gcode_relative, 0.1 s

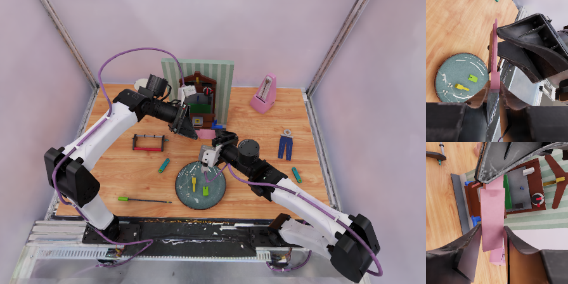R 289 -66 256, 67 72 -20, 48 -20 86, 31. L 283 4 273, -5 -87 -48, -65 -34 68, 11. Camera -120 -49 917, 50 -1 -86, 1 -100 2

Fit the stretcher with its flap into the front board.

T1 G91 G1 X0.0 Y0.0 Z0.0 A0.0 B0.0 C0.0 S0.0
T2 G91 G1 X0.1 Y-0.9 Z2.0 A-0.5 B-0.4 C0.1 S0.0
